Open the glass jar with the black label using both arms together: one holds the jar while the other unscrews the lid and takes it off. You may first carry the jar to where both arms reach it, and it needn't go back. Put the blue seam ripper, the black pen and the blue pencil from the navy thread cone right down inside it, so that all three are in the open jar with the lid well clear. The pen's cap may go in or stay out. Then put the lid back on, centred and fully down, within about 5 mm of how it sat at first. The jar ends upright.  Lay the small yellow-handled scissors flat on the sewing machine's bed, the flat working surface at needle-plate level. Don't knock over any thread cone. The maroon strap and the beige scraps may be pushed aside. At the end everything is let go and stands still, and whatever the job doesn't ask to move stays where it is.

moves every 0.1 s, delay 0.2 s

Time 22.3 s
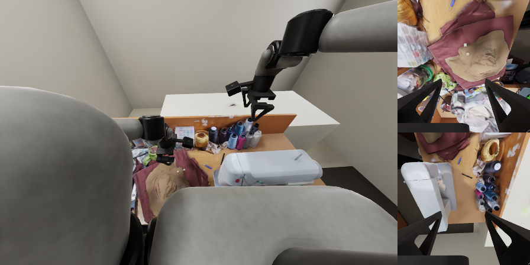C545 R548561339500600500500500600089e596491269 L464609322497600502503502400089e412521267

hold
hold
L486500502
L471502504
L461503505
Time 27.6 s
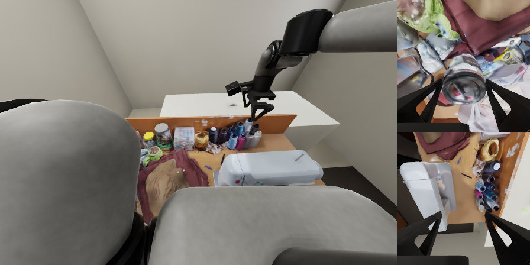C545 R548561339500600500500500600089e596491269 L395629328500600500503500400089e409522260

hold
hold
hold
L500499499499499500460
L500499499499499500460
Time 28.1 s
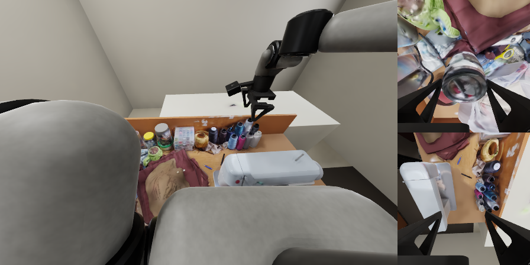C545 R548561339500600500500500600089e596491269 L394629328500600500503500400089e409522261

L500499500500500500460
L500499500500500500460
L500499500500500500460
L500477500
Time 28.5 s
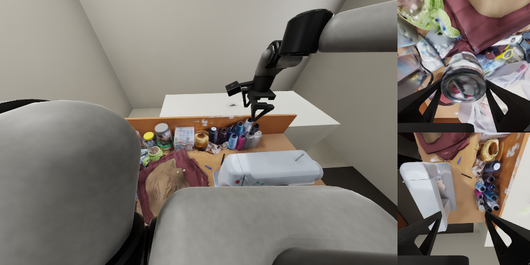C545 R548561339500600500500500600089e596491269 L394629328500600500503500400083e409521260

L500454499
L501439499
L499435502502499502490
L511452495502495502490
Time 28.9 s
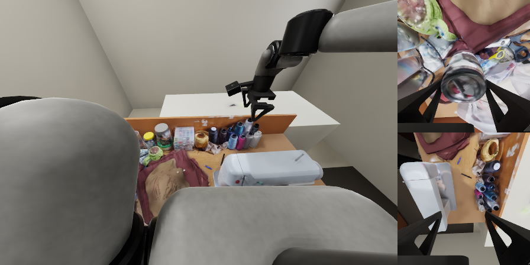C545 R548561339500600500500500600089e596491269 L396621327501600498502498400083e409517257

L522469489502492501490
L527479485501492500490
L526484487502491501490
L525487489503491502490
